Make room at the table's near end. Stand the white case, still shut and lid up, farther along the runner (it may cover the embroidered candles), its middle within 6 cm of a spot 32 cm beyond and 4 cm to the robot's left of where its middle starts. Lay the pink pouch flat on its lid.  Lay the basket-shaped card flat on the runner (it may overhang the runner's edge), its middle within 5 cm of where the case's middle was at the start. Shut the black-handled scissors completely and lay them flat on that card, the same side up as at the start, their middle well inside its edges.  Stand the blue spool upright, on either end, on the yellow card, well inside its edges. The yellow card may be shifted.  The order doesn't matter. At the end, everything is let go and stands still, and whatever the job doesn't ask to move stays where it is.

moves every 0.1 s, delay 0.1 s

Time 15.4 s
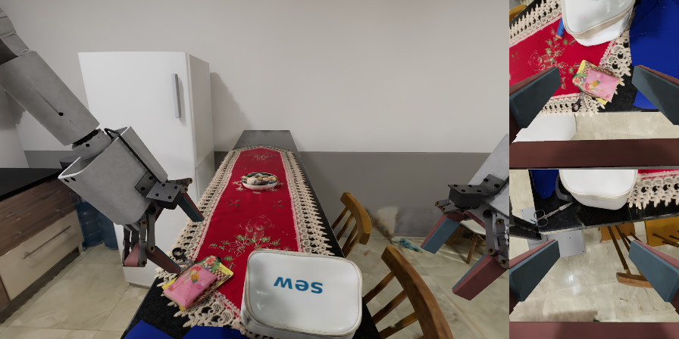C519 R564562321465593508519499598078e667514285 L475559334538587532479542412079e363515315 E500519

B519498500
B519497500
B519497500
B514498500
B509498500
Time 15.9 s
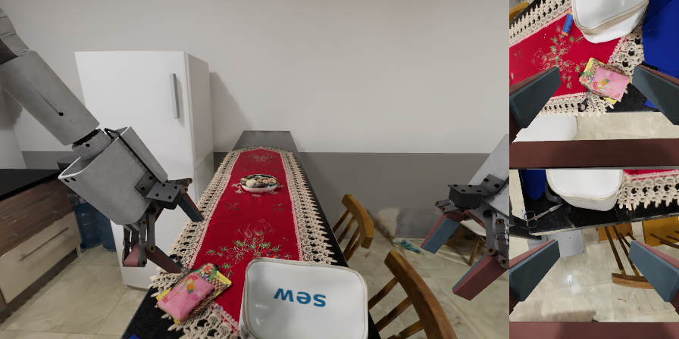C518 R564563319465593508519499598078e667515282 L476560333538587532478542412079e363516315 E500519

hold
hold
hold
E500620
E500620
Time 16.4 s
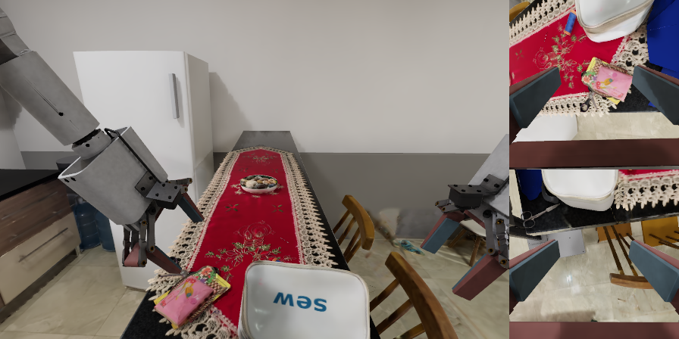C519 R568565315465593508519499598078e671517278 L480562329538587532478542412079e368518311 E500521

E500577
E500521
hold
hold
R494508502500500500491 L506508502500500500489
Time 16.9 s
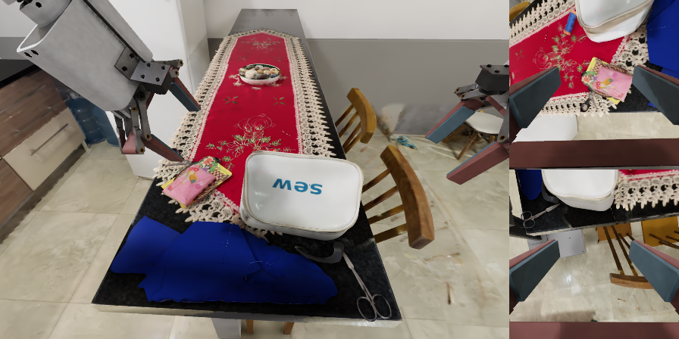C543 R568553313465593508519499598078e671506277 L480551325537587532479542412079e368507307 E500543

R488516504500501501491 L511516504500500499489
R480527506500501500474 L517529506500501500473
R475535508500501500480 L523537508500501500480
R479531505500500500478 L519532505500501500478
R485523504500500499490 L514524504500501500490
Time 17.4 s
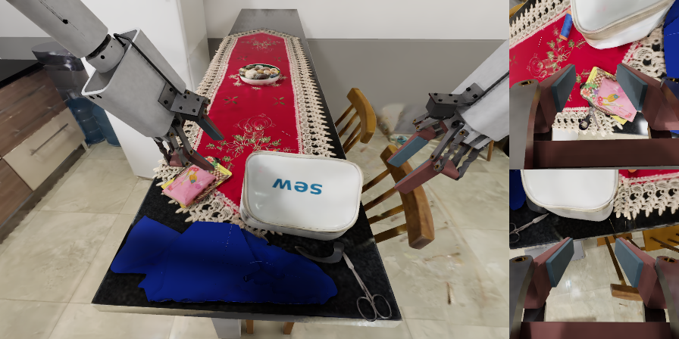C543 R559564316464593509521498598049e668506282 L488562328538586533478543412048e372510311 E500543

R492511502500500499494e493495504 L507512502499500500494
R498504500e498495498 L501505500
hold
hold
hold
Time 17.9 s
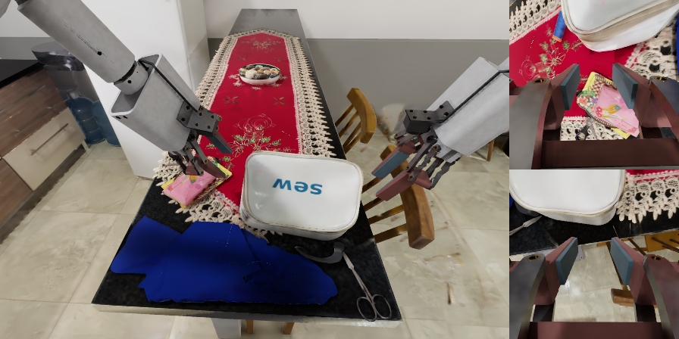C543 R556569317465593509521498598041e665505285 L490567329539586532478543412040e375512314 E500543

hold
R496504500 L504504499501501500500
R492509499499501500500 L508508499
R489516499 L511515498500502501500
R488521500500501500500 L512520498
R494518499 L507517498
R499513499 L501513499
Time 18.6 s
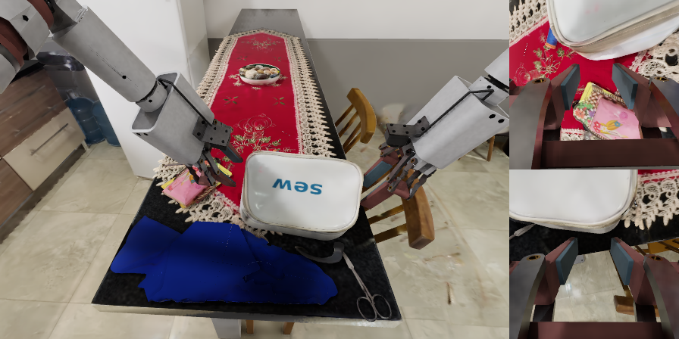C543 R551575317464593510522498598041e663505288 L495573329539586532476543413040e379514316 E500543

R496506501e496494500 L504506499e506509507
R491502502e492491502 L509502498e511507507
R491500501 L511501496
R492500501 L509501498
R494500501 L506500499
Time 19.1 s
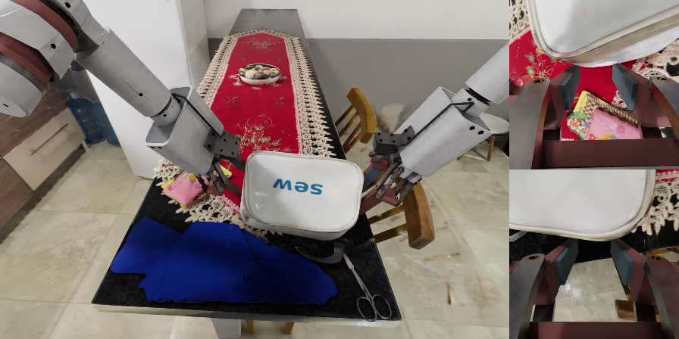C543 R548578317465593509522499598041e660503289 L498576328538587532476543413040e382516318 E500543

R495500501 L504500499
R497494501 L503494499
R498488501 L502488499e503501501
R498479501 L502479499e503497500
R498472501e497487491 L502472499
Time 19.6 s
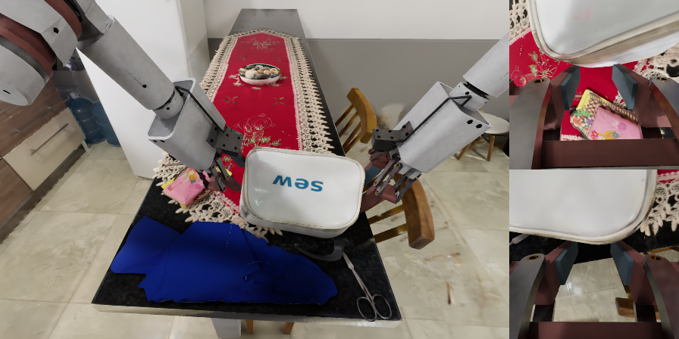C543 R548575317467594508523499597041e658501290 L498573328537587532477542412040e384515319 E500543

R498476501e497488491 L502476500
R498482501 L502483499
R498490501 L502491499
R498497501 L502497500
R498499500
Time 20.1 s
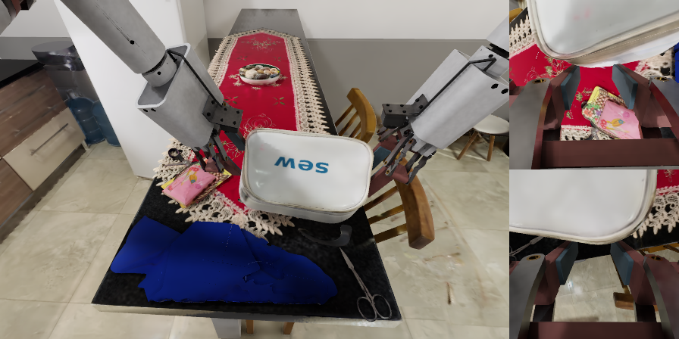C543 R548567317467594509523499597041e657498287 L498565328537587533476543413040e385512317 E500543

R498499500
R498499501
R498499501
R498499501
R498498500
R498498500
R498499501
R498499501
R498499501
R498499500
R495499511500501501500 L499499511500502500500
R493499523 L497499523
R490499536500502501500 L494500539500503499500
R488499545500503500500 L493500549500503499500
R487499549500503500500 L492501552500503500500
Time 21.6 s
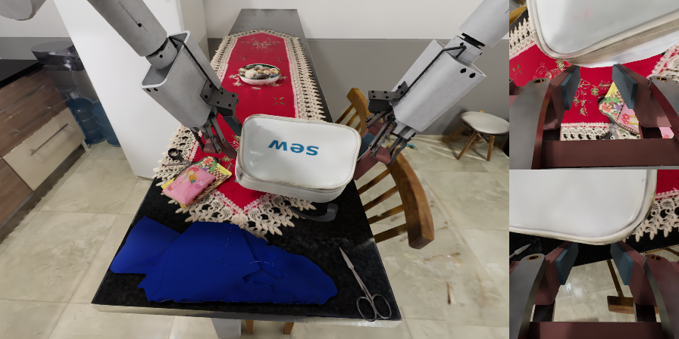C543 R546567329467594510526499597041e653498292 L496564342538587532473544414040e382516318 E500543

R486500549500502501500 L492501552499502500500
R486500549500503501500 L492500553499502499500e497507502
R486499548500503500500 L491500553499503499500e500505502
R486499548501503500500 L491500554500503499500
R486500548501503501500 L492500553500502499500
